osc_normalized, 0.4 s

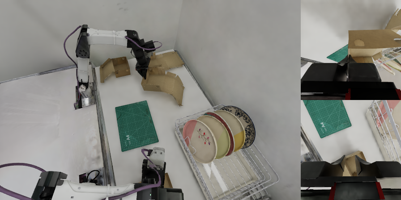R 287 -315 158, 30 61 -73, 90 -43 1, 35. L 404 211 157, 22 -11 -97, 83 -51 24, 2. Camera 253 -375 825, 16 51 -84, 95 -30 0

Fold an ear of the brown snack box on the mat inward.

[0.000, 0.000, 0.000, 0.000, 0.000, 0.000, 0.20, -0.001, -0.008, 0.014, -0.004, 0.003, -0.024, 1.00]
